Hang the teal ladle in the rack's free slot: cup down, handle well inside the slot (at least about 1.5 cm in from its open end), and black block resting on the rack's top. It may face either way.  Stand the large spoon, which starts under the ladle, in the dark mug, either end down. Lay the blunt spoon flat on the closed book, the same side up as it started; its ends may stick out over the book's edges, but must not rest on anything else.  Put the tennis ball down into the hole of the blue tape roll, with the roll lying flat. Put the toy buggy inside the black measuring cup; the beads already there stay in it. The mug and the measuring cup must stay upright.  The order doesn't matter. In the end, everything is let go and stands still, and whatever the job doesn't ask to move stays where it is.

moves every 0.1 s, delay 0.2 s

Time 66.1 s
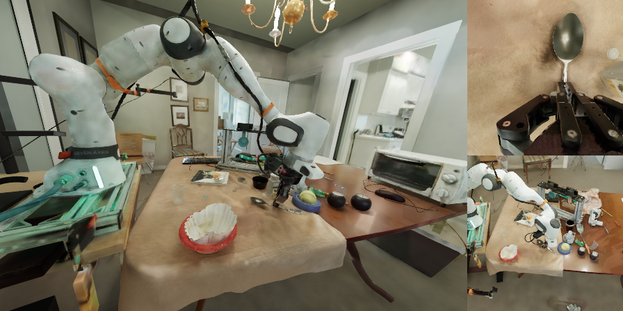C514 R547581380480597515531492595008e458454387

R495410511
R499417519498499497491
R505428527496498492491
R510443537494496483492
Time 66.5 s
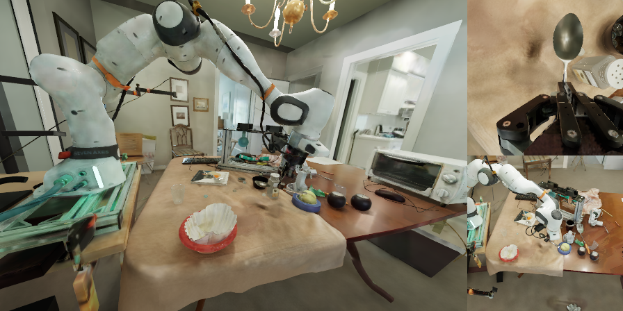C514 R551561384483597518529487595008e454445387

R516454543493495475492
R518463546492495470492
R517467547491494468492
R517471547491494467492
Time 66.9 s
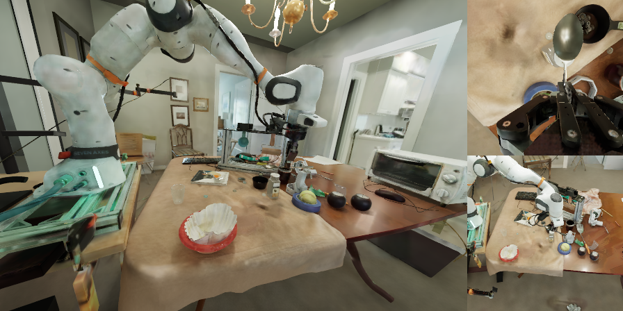C514 R560545397503599516522484596008e447435392

R519473548491494467492
R522477549490494467492
R525480550490494466492
R529485551489494466492
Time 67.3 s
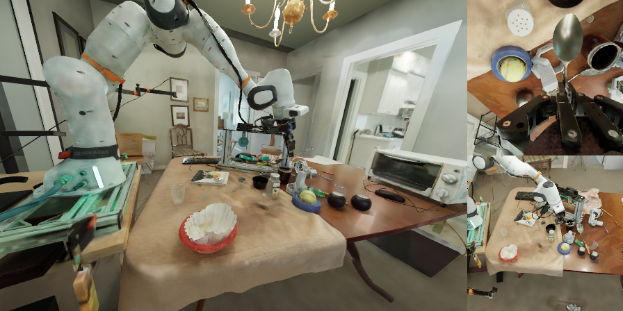C514 R569537414537592510510486598008e440430400

R533491551488495467492
R535497547489496472492
R536499545490497476492
R535498538493498483492
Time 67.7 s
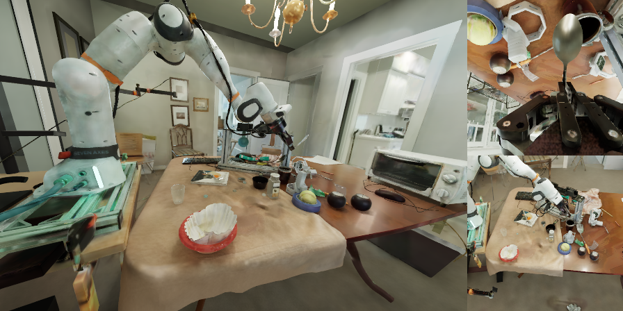C514 R576533431566575505501492600008e438434412

R534495531495499488492
R527493520497499492492
R521491511498500495492
R515491506499500497492
